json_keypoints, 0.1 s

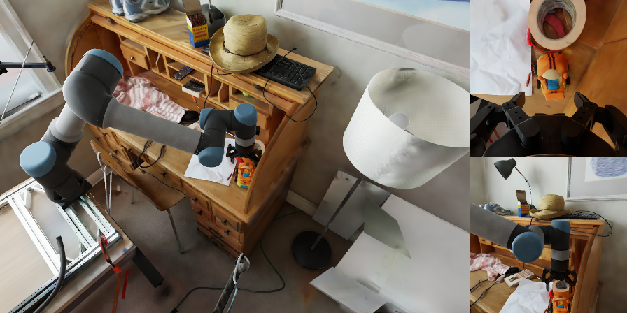R 505 -558 128, 0 0 -100, 39 -92 0, 85. Camera -41 -915 1024, 49 36 -79, 59 -80 0
{"arm": {"points": [504.9, -558.3, 248.0, 484.3, -510.0, 128.0, 525.0, -606.6, 128.0]}}

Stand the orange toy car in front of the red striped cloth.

{"arm": {"points": [506.4, -560.0, 236.7, 484.9, -512.1, 116.7, 527.4, -608.0, 116.6]}}
